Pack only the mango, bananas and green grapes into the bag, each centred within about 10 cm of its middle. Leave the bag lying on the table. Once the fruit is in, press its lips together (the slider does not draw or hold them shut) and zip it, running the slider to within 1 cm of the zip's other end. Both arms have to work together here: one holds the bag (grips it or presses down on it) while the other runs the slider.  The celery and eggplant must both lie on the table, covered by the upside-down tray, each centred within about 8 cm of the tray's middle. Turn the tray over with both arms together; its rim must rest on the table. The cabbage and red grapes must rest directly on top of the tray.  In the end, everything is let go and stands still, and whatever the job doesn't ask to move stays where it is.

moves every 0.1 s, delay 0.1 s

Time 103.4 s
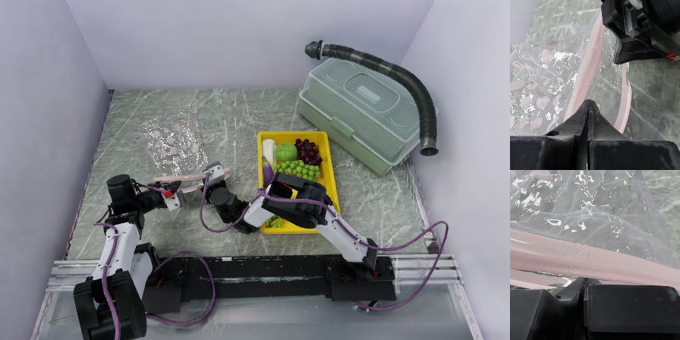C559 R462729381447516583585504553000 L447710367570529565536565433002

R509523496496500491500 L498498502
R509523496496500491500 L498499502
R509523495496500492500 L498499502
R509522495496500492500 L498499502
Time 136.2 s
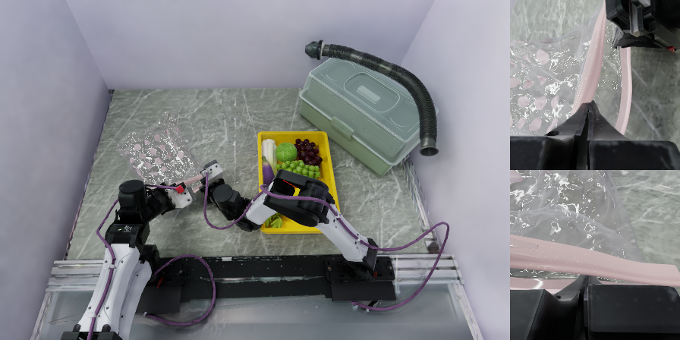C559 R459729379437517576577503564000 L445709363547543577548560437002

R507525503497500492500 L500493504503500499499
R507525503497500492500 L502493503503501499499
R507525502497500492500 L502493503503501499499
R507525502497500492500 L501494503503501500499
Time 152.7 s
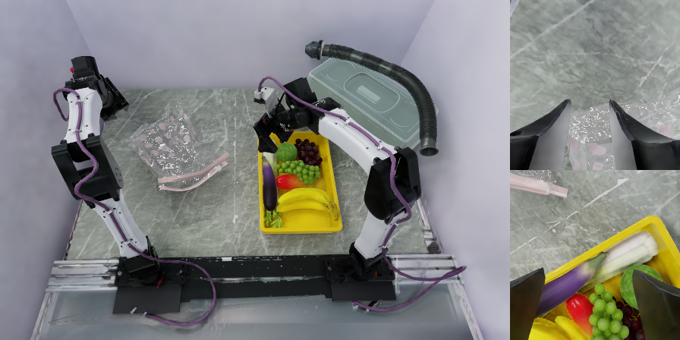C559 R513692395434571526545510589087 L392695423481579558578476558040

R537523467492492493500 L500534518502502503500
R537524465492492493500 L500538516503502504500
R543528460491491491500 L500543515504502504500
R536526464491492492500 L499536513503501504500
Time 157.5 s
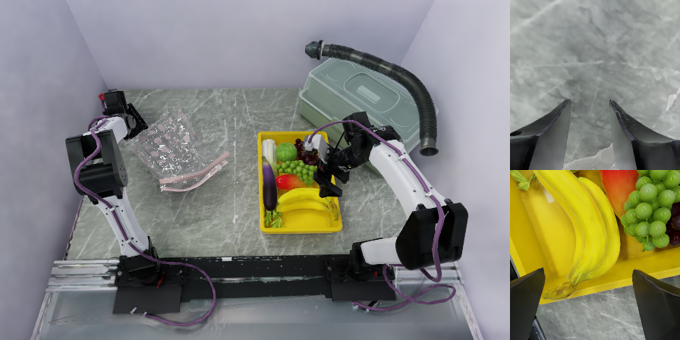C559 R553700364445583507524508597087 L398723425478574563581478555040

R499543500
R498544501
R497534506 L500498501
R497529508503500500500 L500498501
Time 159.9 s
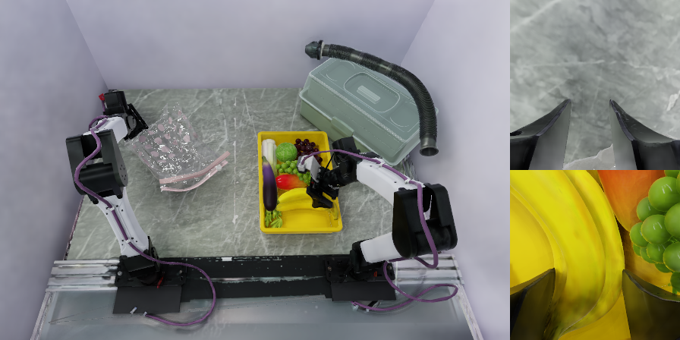C559 R552725364445583508524507597066 L398723425478574563581478555040

R501502498
R501502498
R501501498
R501501498
R501501498
R501501498
R501501498
R501501498
R501501498
R501501498
R501501498
R501501498
R501501498
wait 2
R500487499
R500473500
R499455500
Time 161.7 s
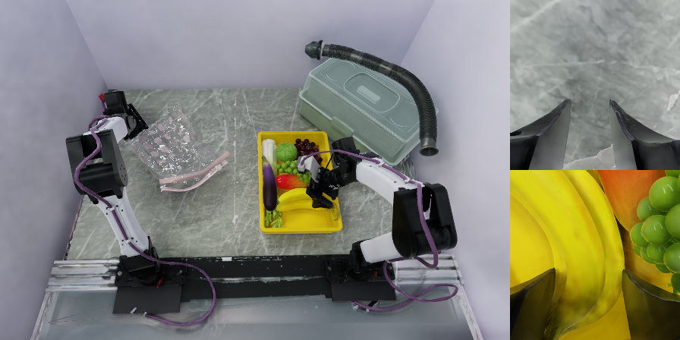C559 R552725364445583507524507597066 L398723425478574563581478555040

R498439502
R493426508504501502490
R489422510506501503490
R484425506505501503490
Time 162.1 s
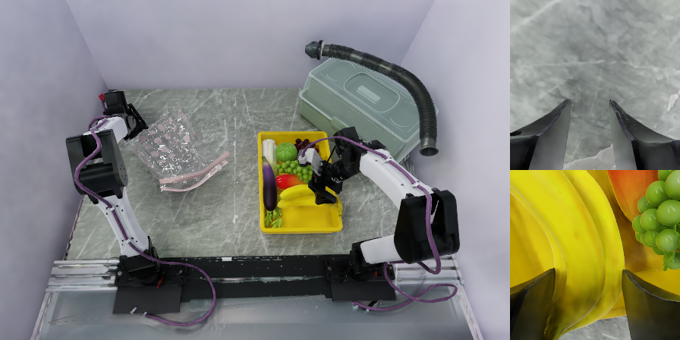C559 R552710364447585504524510597066 L398723425478574563581478555040

R481428502503501503490
R471443500505505500490
R463457500507509497490
R465472501507511497490
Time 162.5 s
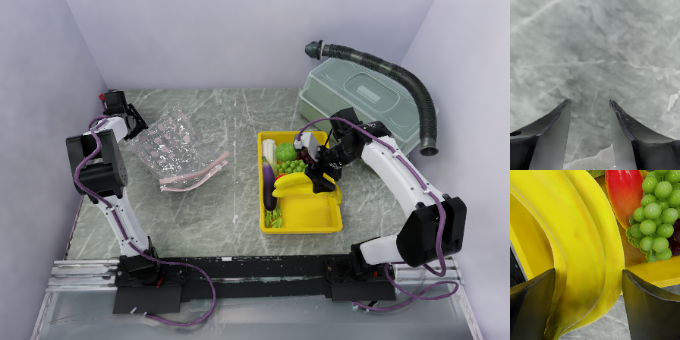C559 R546697363449586504523509597066 L398723425478574563581478555040

R463478506510515497490
R459479516514518498490
R450480520517518498490
R444481521517519499490
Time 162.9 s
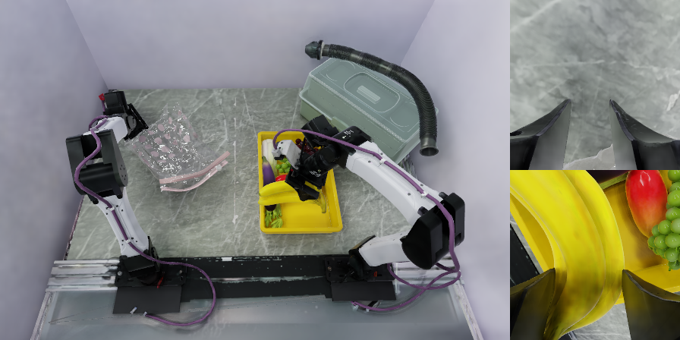C559 R535698356462592508530504595066 L398723425478574563581478555040

R444483524517521500490
R443483524517521500490
R442481523517521501490
R440481522517520502490
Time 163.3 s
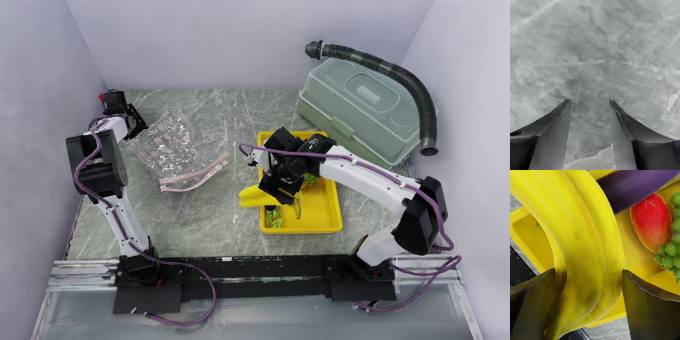C559 R524700355473595517539494592065 L398723425478574563581478555040

R440481520517520502490
R444482518516519503490
R451482516514518503490
R460482514513516503490
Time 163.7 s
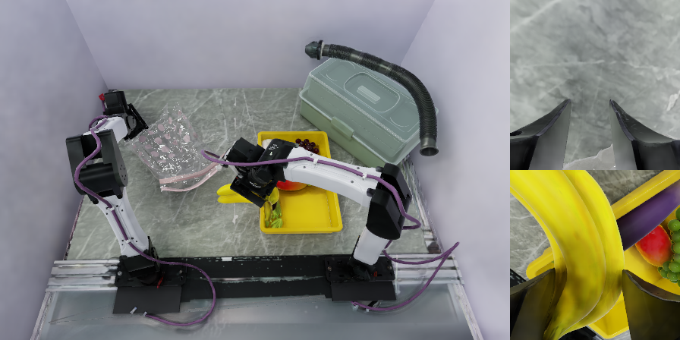C559 R508702356483594530549482585065 L398723425478574563581478555040

R468481514511514503490
R472480512510511504490
R479479512509509505490
R481480511508507505490
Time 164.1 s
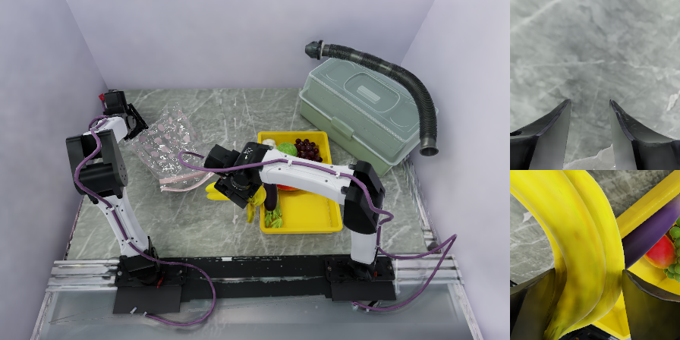C559 R500702356491593537557474578065 L398723425478574563581478555040

R482480511508506506490
R480481510508505506490
R479482510507505506490
R479482509507505506490
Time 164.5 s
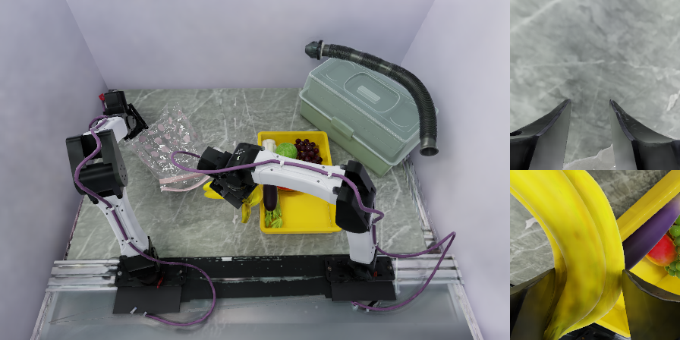C559 R498702356494592538559472576065 L398723425478574563581478555040

R479481510507505506490
R483481510507504506490
R486481510507503506490
R488481510507502507490
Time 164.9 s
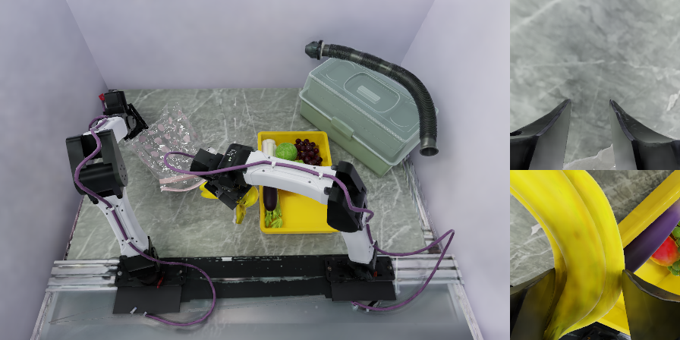C559 R495703356496592539560470574065 L398723425478574563581478555040

R488480510506502507490
R487481510506502507490
R487481510506502507490
R488483509506501507490
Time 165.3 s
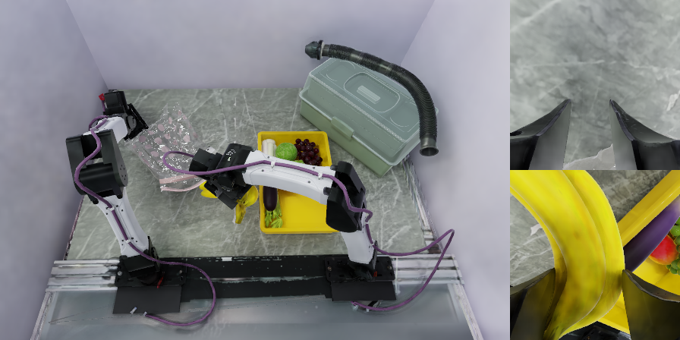C559 R495701356496591541561470573065 L398723425478574563581478555040

R493489507504501505490
R496494504502500503490
R496495502501500503490
R496495502501500503490
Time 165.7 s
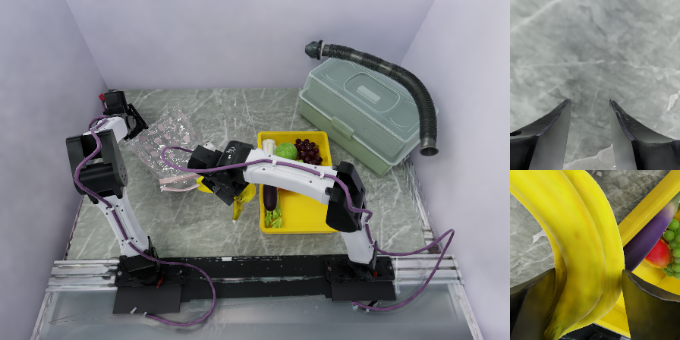C559 R493699358494590544563469572065 L398723425478574563581478555040

R497496501
R498497501
R499497500
R500497500
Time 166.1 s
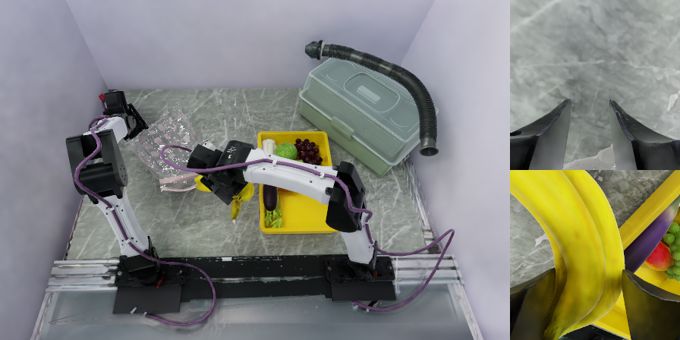C559 R492699358493589544563470571065 L398723425478574563581478555040

R501497500
R501497500
R501497500
R501498500
R501498500
R501498500
R501498500
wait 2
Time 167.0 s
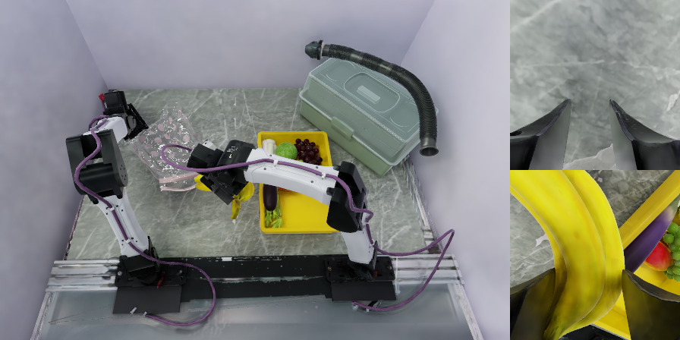C559 R492698358492589545563470571065 L398723425478574563581478555040

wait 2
R502509492
R504517485
R497525488
R489530492
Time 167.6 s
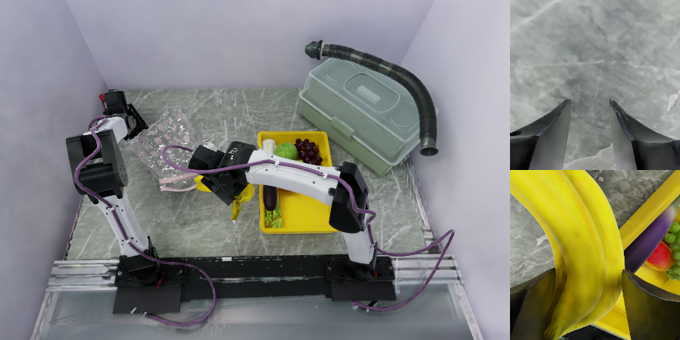C559 R493700356491589544563470572065 L398723425478574563581478555040

R480525505
R477525513
R476524519499501496490
R475519523499501497490
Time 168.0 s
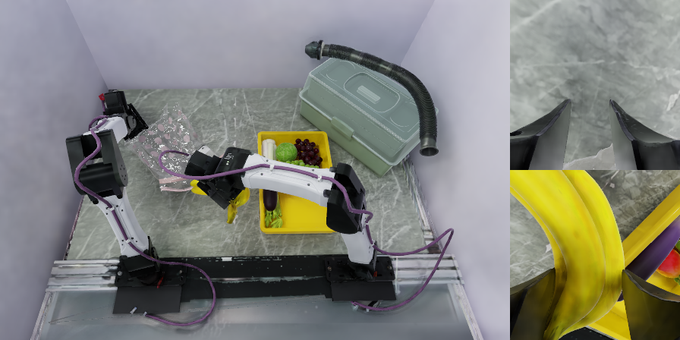C559 R486703357489588545564472572065 L398723425478574563581478555040

R480518523499500496490
R486519522498500495490
R489524518498499493490
R491527516497499492490
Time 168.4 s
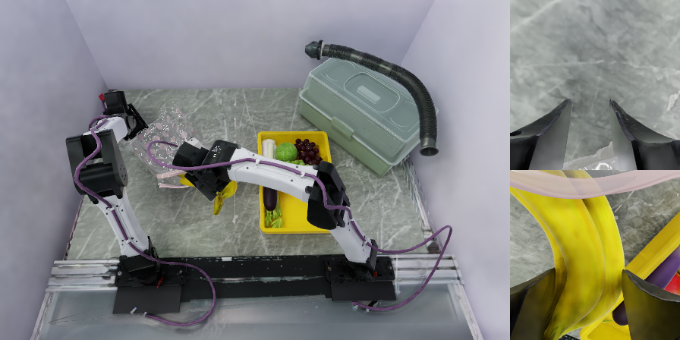C559 R478703364486587547566473570065 L398723425478574563581478555040

R492530513497498493490
R494530512497498494490
R499531508499499501490
R499530505502500508490
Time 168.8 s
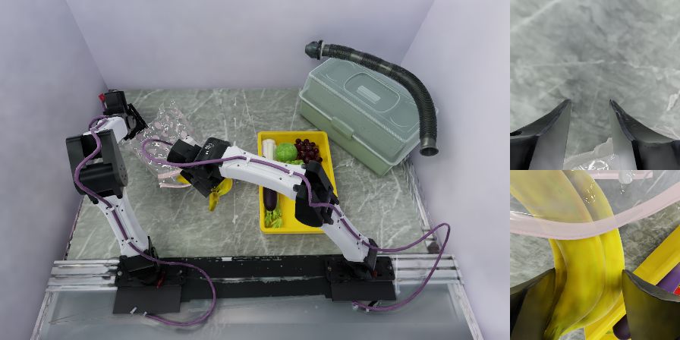C559 R475707368488588547565472570065 L398723425478574563581478555040

R499530503503500512490
R497518502504500515490
R490511505504500517490 L501502498
R489510505504500515490 L501502498
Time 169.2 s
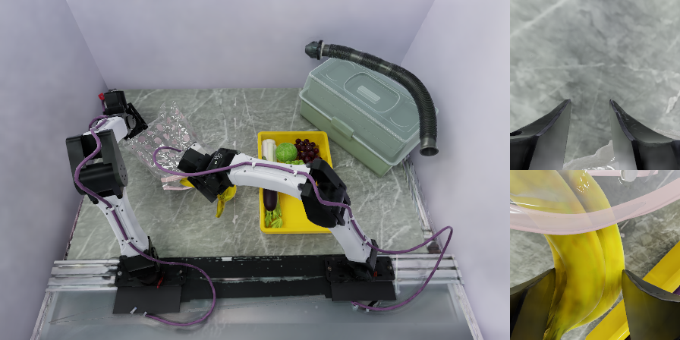C559 R478714367482585549567474569065 L397723425477574564581478555040

R490511505503499515490 L500502498
R491513504503499515490 L501502498
R492512503502499513490 L500502498
R491510504501499509490 L500502498
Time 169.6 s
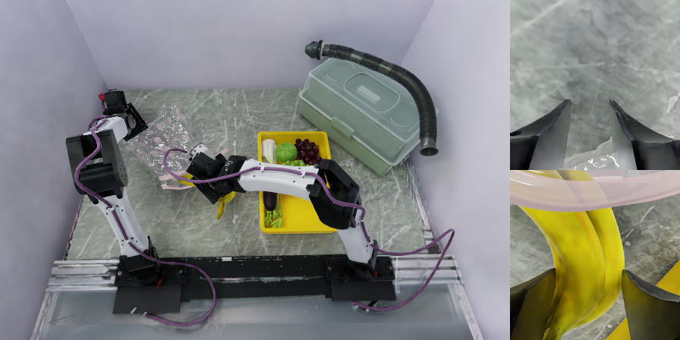C559 R478716367473581552570480568065 L397723425477574563581478555040

R491508504500499506490 L500502498
R493508503500499504490 L500501498
R496509502499499503490 L501501498
R497509502 L501501499
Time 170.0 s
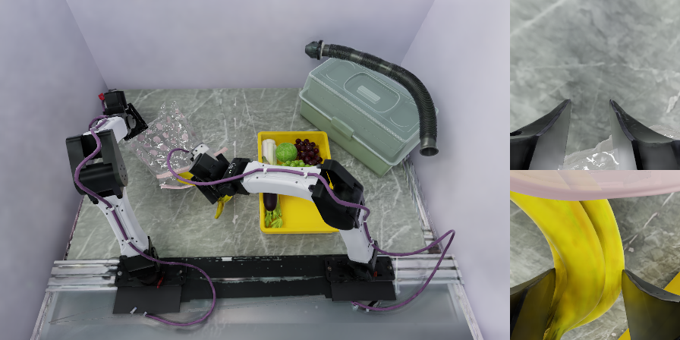C559 R476716367469579553571482568065 L397723425477574563581478555040

R496509502 L500501498
R496507501 L500501499
R497506501 L500501499
R497505500 L501501499
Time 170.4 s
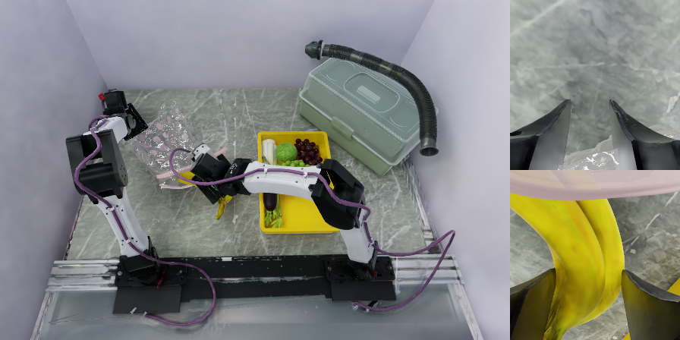C559 R476717368468579552571484568065 L397723425477574563581478555040

R497504500 L501501499
R497503500 L501502499
R498503500 L501502499
R498502500 L501501499
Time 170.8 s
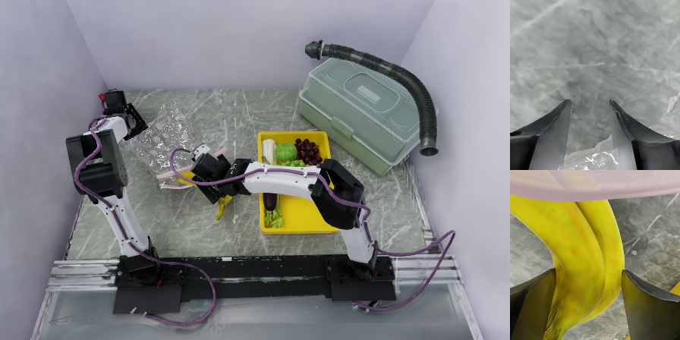C559 R476717368467579552571484569065 L397723425477574563581478555040

R498502500 L500501499
R498502500 L500502499
R498502500 L501502499
R498502500 L501502499
R499502500 L501502499
R499502500 L501501499
L501502499
L501502499
L501502499
L501502499
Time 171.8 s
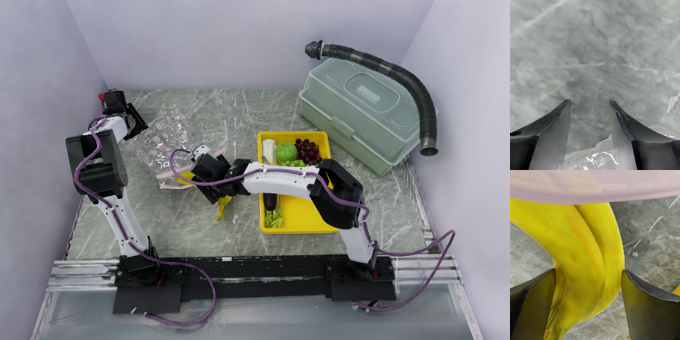C559 R476718368467579552571484569064 L397723425477574563581478555040

L501501499
hold
R500501499500500500524 L501501499
R500503499500500500524 L501501499
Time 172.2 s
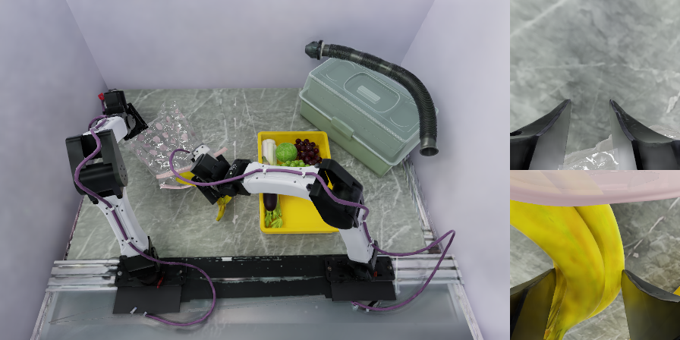C559 R476718368467579552571484569065 L397723425477574563581478555040

R500503499500500500523
R506503498
R510503497499501495500 L498497504
R512503496499501495500 L498497504
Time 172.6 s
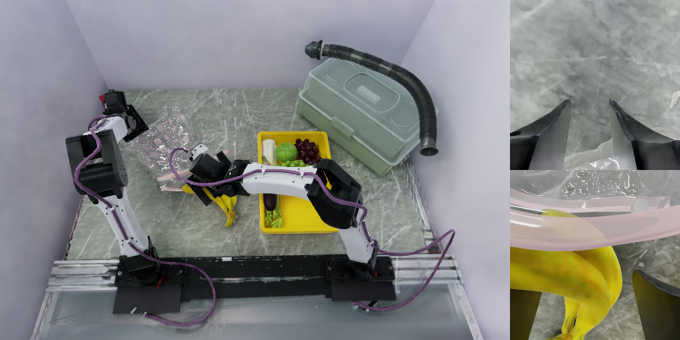C559 R472718369463576553571487569087 L398724424478576561581478555040

R520497490499497495500 L498497504
R527489486499494496500 L498497504
R534481480499489498500 L498497504
R535465477499486501500 L498497504
